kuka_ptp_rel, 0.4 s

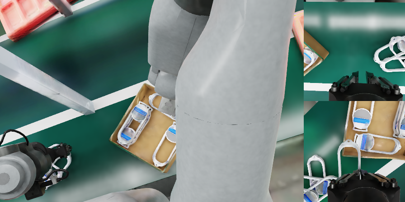R joints 73 71 -149 131 25 -15 -12, 327 -250 99, 18 -7 -98, 62 78 6, 5. L joints 140 43 -75 -140 39 14 67, 282 163 114, 28 3 -96, -2 100 2, 20. Camera 70 -241 865, 33 14 -93, -28 -93 -23

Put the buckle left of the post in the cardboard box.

R: PTP_REL {A1 -0.82, A2 0.71, A3 3.13, A4 1.07, A5 -14.32, A6 2.02, A7 -2.64}
R: GRIP(0.0)
L: PTP_REL {A1 -2.48, A2 -8.00, A3 0.07, A4 2.37, A5 -6.77, A6 -1.35, A7 0.15}
L: GRIP(19.6)
